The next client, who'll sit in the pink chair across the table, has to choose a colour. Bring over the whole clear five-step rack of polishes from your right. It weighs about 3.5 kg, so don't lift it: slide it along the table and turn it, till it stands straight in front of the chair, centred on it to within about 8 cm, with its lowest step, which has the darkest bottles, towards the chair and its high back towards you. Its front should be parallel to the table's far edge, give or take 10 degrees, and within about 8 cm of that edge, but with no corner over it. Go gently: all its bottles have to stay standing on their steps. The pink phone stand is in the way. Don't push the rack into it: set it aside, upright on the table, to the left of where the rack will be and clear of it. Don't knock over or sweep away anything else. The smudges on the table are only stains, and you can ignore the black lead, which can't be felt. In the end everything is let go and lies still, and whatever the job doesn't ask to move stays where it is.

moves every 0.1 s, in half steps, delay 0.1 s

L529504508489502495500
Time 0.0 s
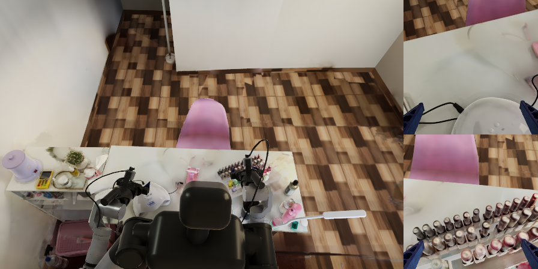C555 R558801403493561579600500509104e562794298 L421800386525559577595502468104e396773274

L557508519479506491500
L593510535469508491500
L608520538457506491500
L622518543454504496500
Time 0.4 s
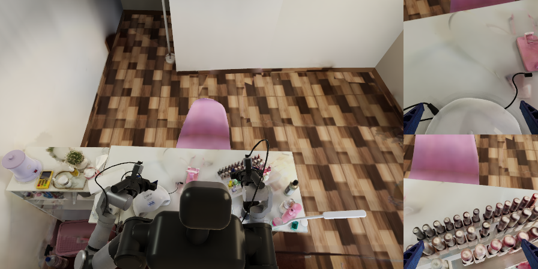C555 R558801403493561579600500509104e562794298 L434804390531571563594489467104e393774290

L622520543454502502500
L626516542459502509495
L627514538463498512495
L619512534470496516500e597452648
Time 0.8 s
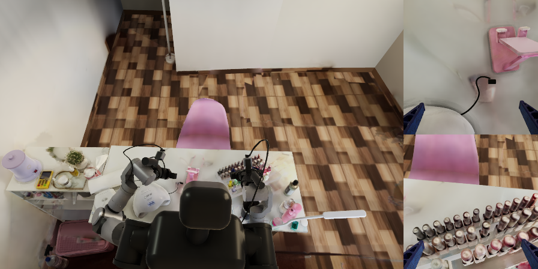C555 R558801403493561579600500509104e562794298 L459808397528588537594481473101e402773329

L610512530473496519500e598440624
L591512526479496522500
L581512522483496521500
L553514518489496522500
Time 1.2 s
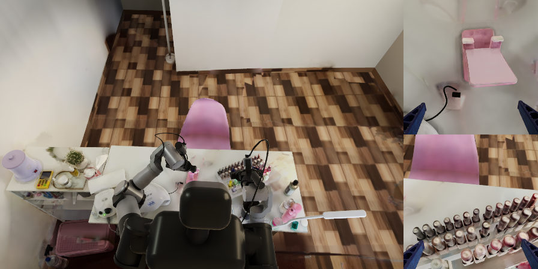C555 R558801403493561579600500509104e562794298 L482811403513597520597491479100e424763353

L536514512493496523500e564448543
L515508507495496513500e529460527
L500500508501498506500
L496500501
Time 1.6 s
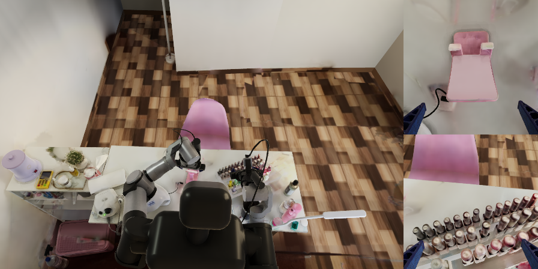C555 R558801403493561579600500509104e562794298 L487813405503599517598500482100e434757359

hold
hold
hold
hold
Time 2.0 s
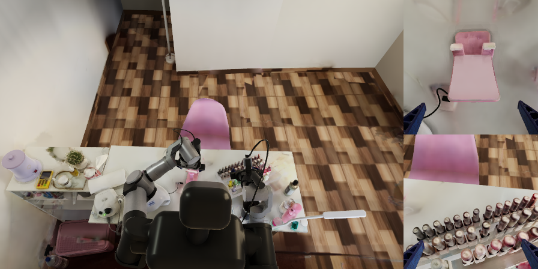C555 R558801403493561579600500509104e562794298 L487813405503599517598500482100e434757359

L501520504
L503538507
L503556505498500500493
L503560507498500500493e502502500
L501558504498500502493e502498500
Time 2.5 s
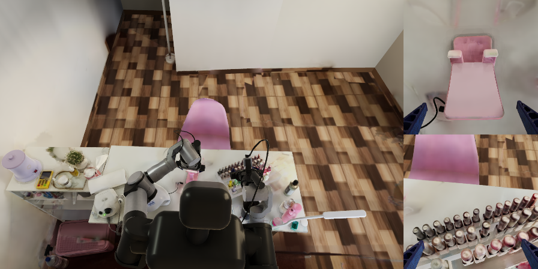C555 R558801403493561579600500509104e562794298 L488821406504598517598499482095e435759359

L496550509
L501540506
L502534502
L500520500498500500460
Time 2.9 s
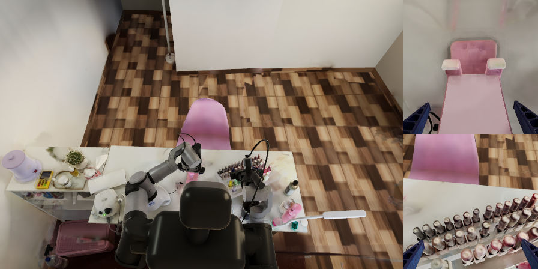C555 R558801403493561579600500509104e562794298 L487830408503598517598500482091e436759358

L500508498498500500460
L500502498500500500468
L502502498500500500481
L502502498500500500481
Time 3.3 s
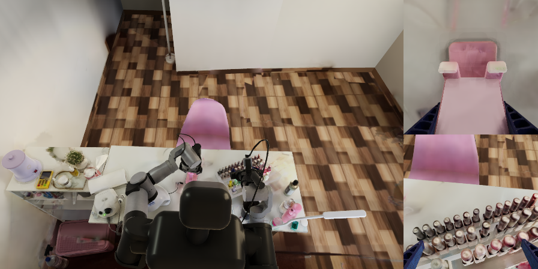C555 R558801403493561579600500509104e562794298 L487831408503599517598500482065e436760358

L502502498500500500481
L500490498
L500478498
L502462500
L503452505
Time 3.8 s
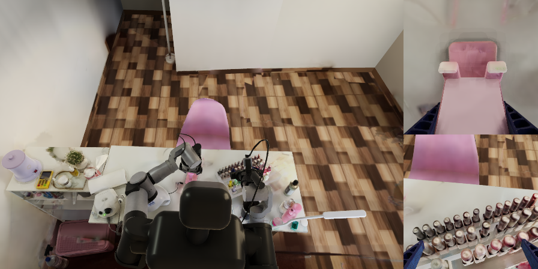C555 R558801403493561579600500509104e562794298 L487829407502599516598501482065e436759358

L503468505e492476510
L501486506e494484507
L497496505
L499496504
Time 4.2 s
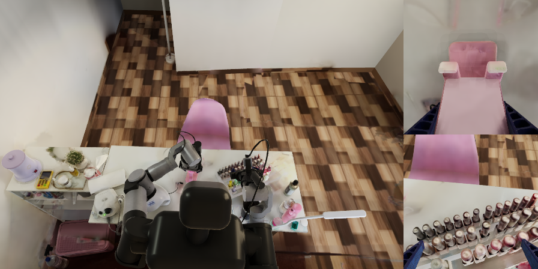C555 R558801403493561579600500509104e562794298 L487824408503599516598500482065e435756360

L500496502
L500496502
L502496502
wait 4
R508486492502496500485 L476498505
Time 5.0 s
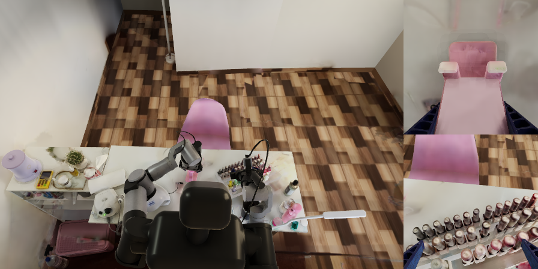C555 R558801403493561579600500509104e563794297 L488824408503599517598500482065e433756360

R514472483502492500485 L453496508
R526460465500490502471e577482492 L422496512
R529450453495488505478e598474493 L409496513
R540454437488490508463 L394496518
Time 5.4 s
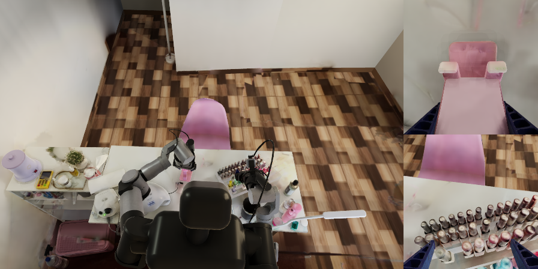C555 R561794396484562577598504518070e573791297 L473822411502598517598501482065e425755358

R542454429483492511474 L392496517
R547478424474494515460e588454493 L389500519
R552498423468494517470e593448479 L389504519498500498490
R552538431459500518467 L388510516
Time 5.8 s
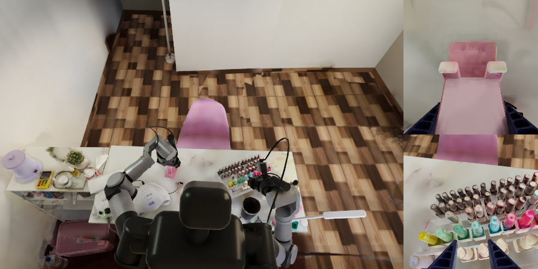C555 R567789382472570566596516523027e587785297 L454821414503598517598500481065e413753355

R543560446455504517481 L384512518
R522574464458504513494e538470486 L394516516
R511574478465504511500e539468488 L400516515
R501572484467504509500 L416518510
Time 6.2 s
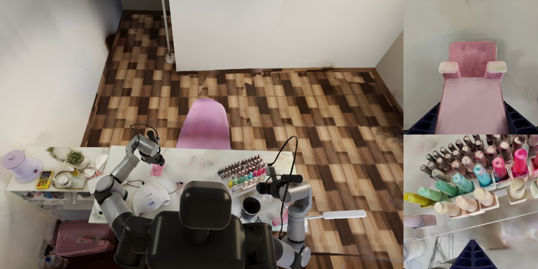C555 R574801373465582545594532514000e596778294 L432823419504598517598500480065e404751351

R495566493472504508500 L424520510
R490552500479504504500e519480514 L448528505
R487544501481504502500e527474510 L463534502
R488536499484504500500 L484534499
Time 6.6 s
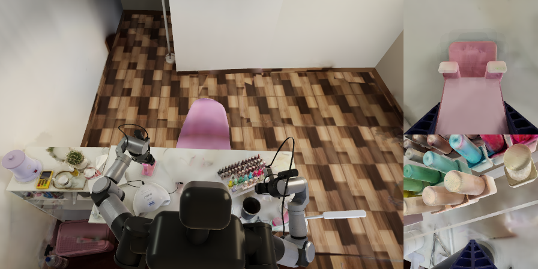C555 R572813371462588530592538505000e600775296 L419827421503598517598500481065e402750349

R485528501487504501500 L495530497
R493514503494500501500e513486507 L499520496
R496506501e514486501 L497510495
L498506498
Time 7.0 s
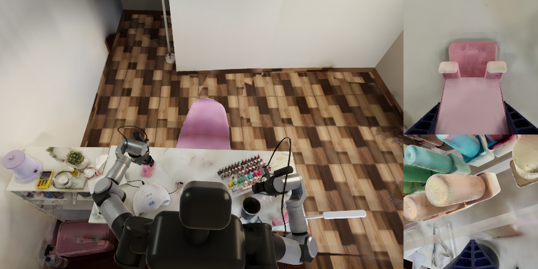C555 R570817372462589525592539501000e602773298 L418831421504599517598500482065e403752349

L498506498
L498506498
L499504496
L499504496
L499504496
L498504498
R498500508 L498504498500500500526
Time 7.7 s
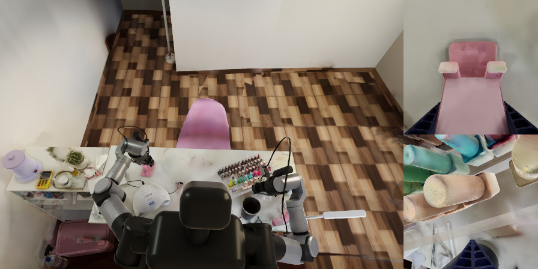C555 R570818372462589524592539501000e603771299 L418831421504598517598500481065e403752349

R494498517 L498504498500500500526
R489498524502504500500e517478514 L498464489498500500520
R487498524502506500500e520474511 L499420487
R477500532505516497500 L510384492508504490500
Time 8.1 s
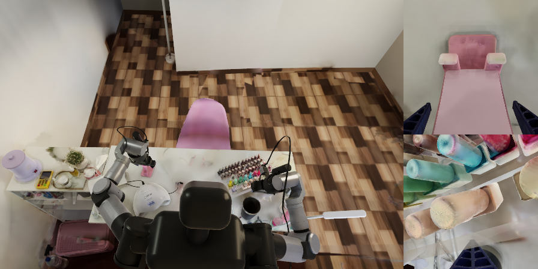C555 R569818374463590524592539499000e604770300 L417827419503599515598499482089e400750348

R465496548509526498500 L528370492514508481500
R454492560512530501500 L544370493526512465500
R454490562510534500500 L562374495535518452500
R453488564507534504500e481510541 L557386492537518453500
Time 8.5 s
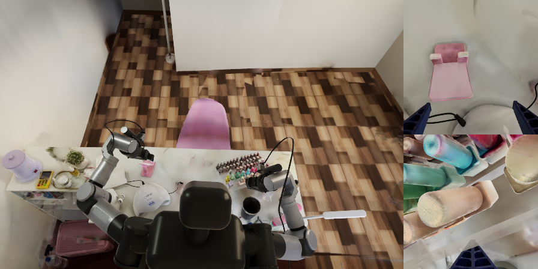C555 R564819381471590533591537480000e602772304 L425802417524593527595483474089e390743340

R453486564505530505500e480504547 L555394494536516457500e463514435
R464488560503526507500 L544410493530512468500e478520452
R470488553503522507500 L540422494524510473500
R487492530494518501500 L531440497518508483500
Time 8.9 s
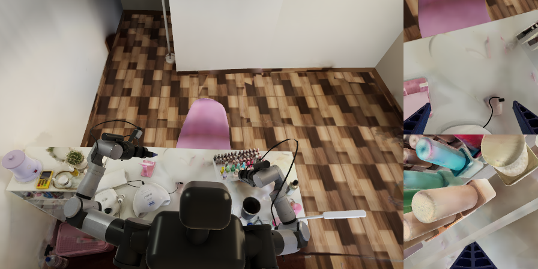C555 R556818392476589538583540461000e597773312 L436782416552574542584465458089e382744329

R500492510486512497500 L523454499512504490500
R537484490468518489500e513450564 L515472499507502495500
R569478476451526481500e519426582 L504490499
R607470478451532481500
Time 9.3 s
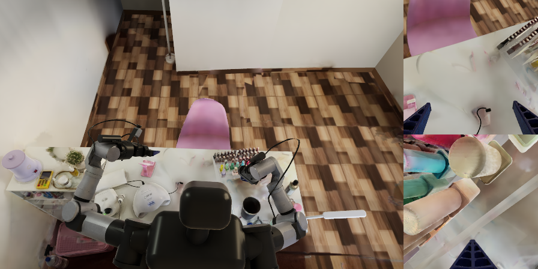C555 R560817391484596524578527444000e597769321 L440775416558567546580463453089e381745326

R620470477458538487500
R630474485469542491500 L500496500
R630480494477542493500e530434511 L500496500
R629500510489548502500
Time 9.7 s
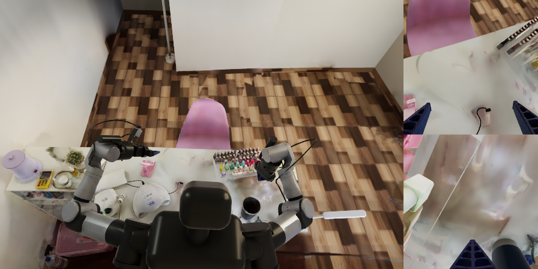C555 R584812387496600500561502421000e601755330 L440775416558567546580463453089e381745326

R625512527501554506500
R590532548514552519500
R554542569527548528500
R516542569530536531500e499510496
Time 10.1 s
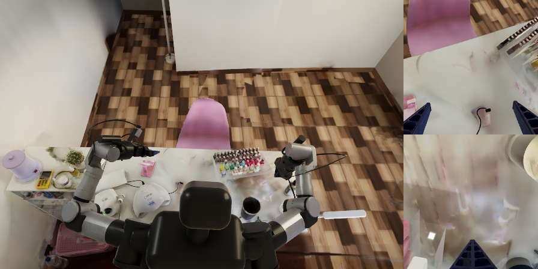C555 R605815395488599507529510405000e604750330 L440774416558567546580463453089e381745326

R495534562529524529500e495514497
R489522549524514522500
R483516539518510520500
R489506522510504510500
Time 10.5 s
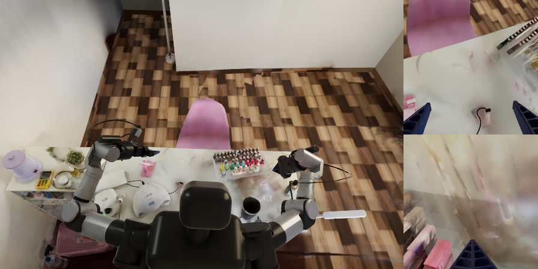C555 R605822407472592528510532406000e603753330 L440774416558567546580463453089e381745326

R494500507
R497496503
hold
hold
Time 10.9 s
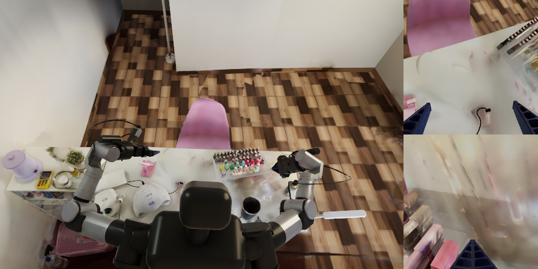C555 R604822409470590531508535407000e602754330 L440774416558567546580463453089e381745326

R490498500
R480498500
R474500498
R474500498
R469500491495498503500
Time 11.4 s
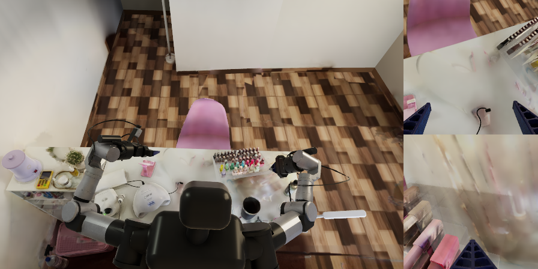C555 R601822409471590532507535407000e603755328 L440774416558567546580463453089e381745326

R459498483490494508500
R441498471485488513500
R426498463481486514500
R418498464481486514500
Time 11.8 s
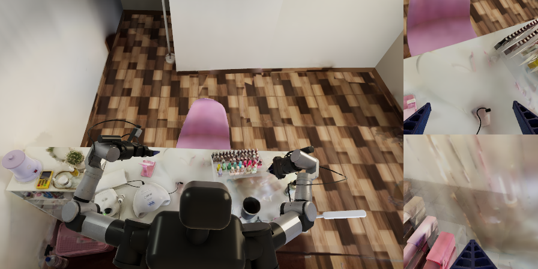C555 R595822404467591523509528404000e602756328 L440774416558567546580463453089e381745326

R415496465483486513500
R415496467485488513500
R413496469489486514500
R422498473493488513500
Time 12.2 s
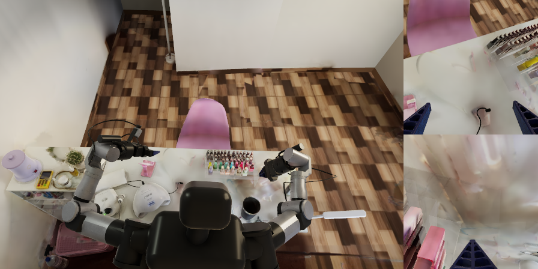C555 R581821397459591509514517402000e600757330 L440774416558567546580463453089e381745326

R431498479495490511500
R461502491496494507500
R483506502e503490505
R517524534507508495500e503488507
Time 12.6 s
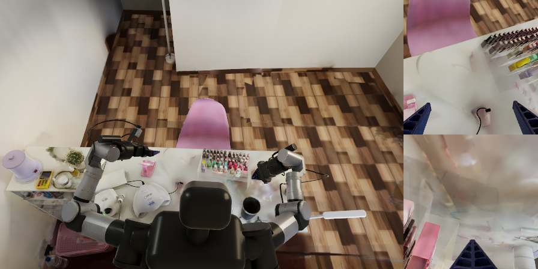C555 R572822394454588504518514403000e598760330 L440774416558567546580463453089e381745326

R540542562515518487500
R540552578526520485500
R526552588536518487500
R510546576537514492500
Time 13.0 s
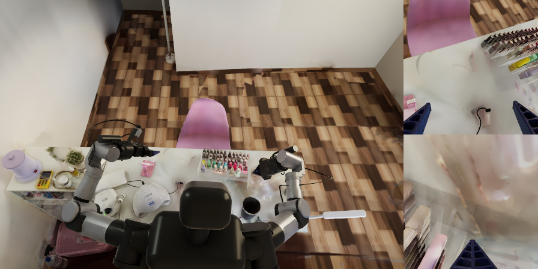C555 R578830408462590523508528404000e597760330 L440774416558567546580463453089e381745326

R502536566533508497500
R495526550527504500500
R496522538520502502500
R496514518510500500500
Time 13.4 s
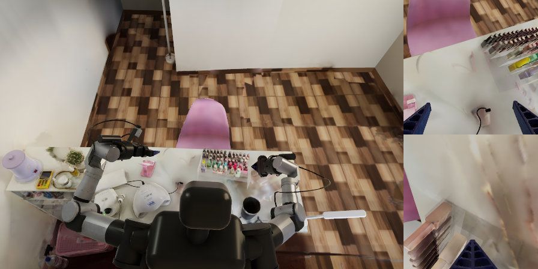C555 R579837421466583544504549413000e595766328 L440774416558567546580463453089e381745326

R499504506
hold
hold
hold
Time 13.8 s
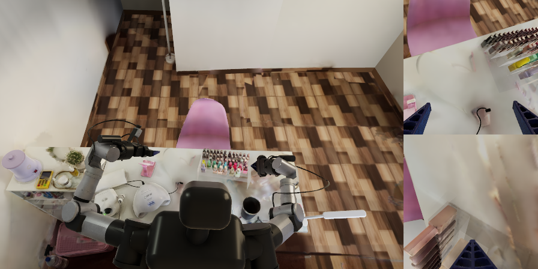C555 R579838423466582547504551414000e593767328 L440774416558567546580463453089e381745326

R491502502
R481500504
R472500506
R474500507
R468500507
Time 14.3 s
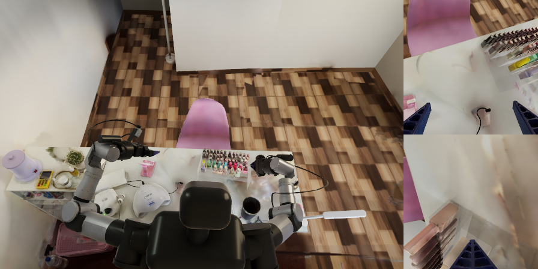C555 R577838423467582547503551414000e593767329 L440774416558567546580463453089e381745326

R459498508
R440496511503494505500
R427496515505492505500
R420496517507492508500
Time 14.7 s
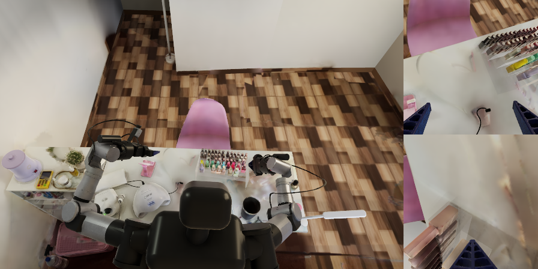C555 R571838426467581548504552415000e591769329 L440774416558567546580463453089e381745326

R418496517505492505500
R421494515505494505500
R419492515505494505500
R417494515503494505500
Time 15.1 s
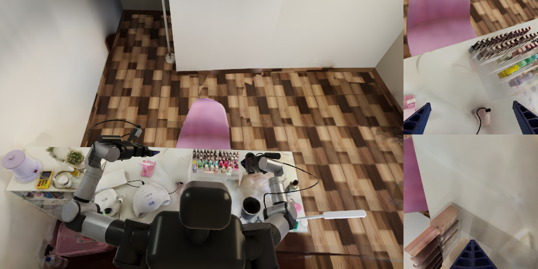C555 R561838428465580550505554416000e587771331 L440774416558567546580463453089e381745326

R419494515503494505500
R419494513503494505500
R420494509501496504500
R433494506
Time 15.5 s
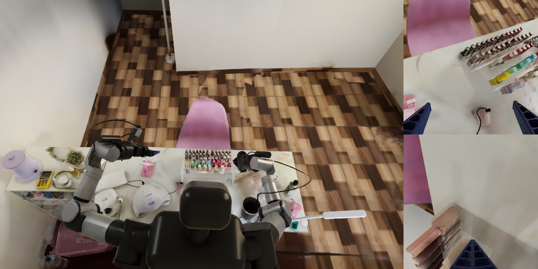C555 R549838431464579550506556417000e583772333 L440774416558567546580463453089e381745326

R446492505502494502500
R493476494505482495514
R530460484506472489506e523488497
R557444474510464482532e541480491
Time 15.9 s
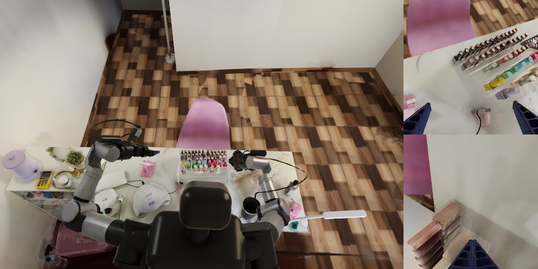C555 R545834430461579548518557420008e584771333 L440774416558567546580463453089e381745326

R568436468513458476528
R556440467511464478540
R543444473510472484527
R531460478507478487526
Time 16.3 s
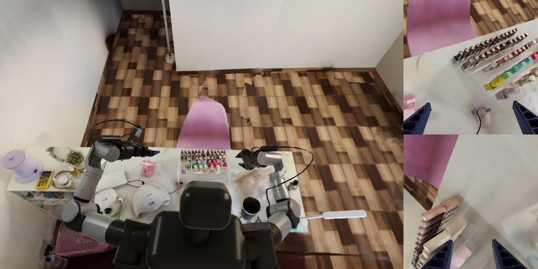C555 R556824425461581544543559431050e591766331 L440774416558567546580463453089e381745326

R528470484506484489514
R512484490503492495507
R505494497
hold
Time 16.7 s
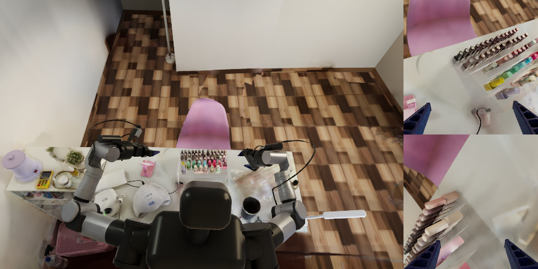C555 R561818422462581544553558438069e595764330 L440774416558567546580463453089e381745326

hold
hold
hold
hold
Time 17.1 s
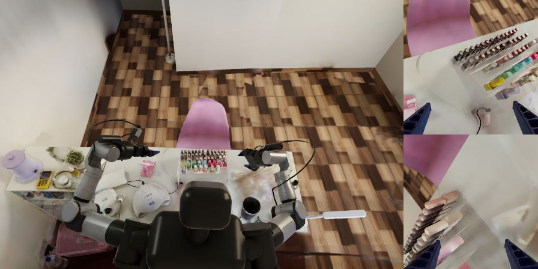C555 R560818422462582544553558438069e595764330 L440774416558567546580463453089e381745326

hold
hold
hold
hold
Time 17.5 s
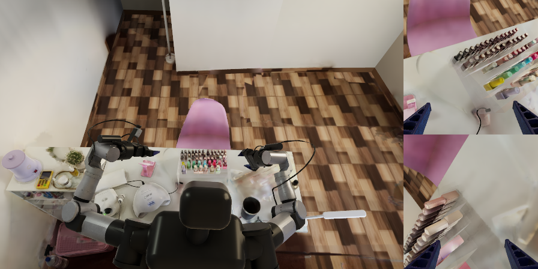C555 R560818422462582544553558438069e595764330 L440774416558567546580463453089e381745326

hold
hold
hold
hold
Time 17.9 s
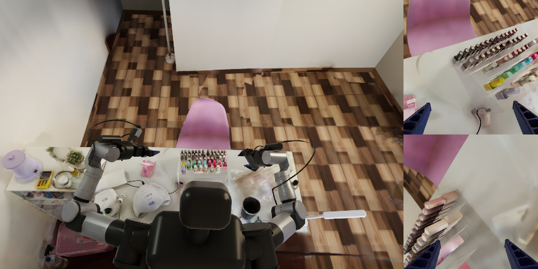C555 R560818422462582544553558438069e595764330 L440774416558567546580463453089e381745326

done
